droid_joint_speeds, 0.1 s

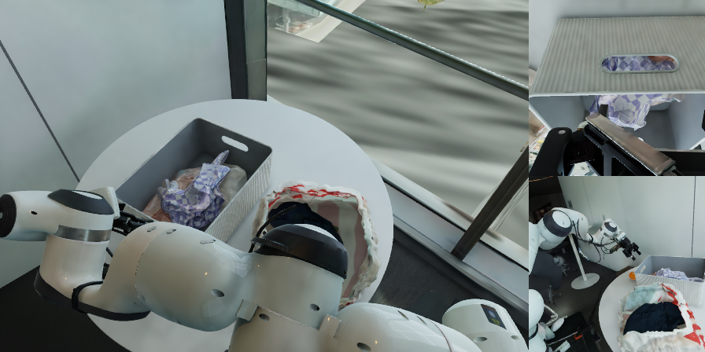R joints 57 53 -31 -68 -16 111 105, 679 324 199, 30 -54 -78, 89 45 3, 88. Camera 60 336 969, 56 -33 -76, -51 -86 0

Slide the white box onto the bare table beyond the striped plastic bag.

[-0.03, 0.30, 0.02, 0.17, 0.04, 0.02, 0.07, 0.01]
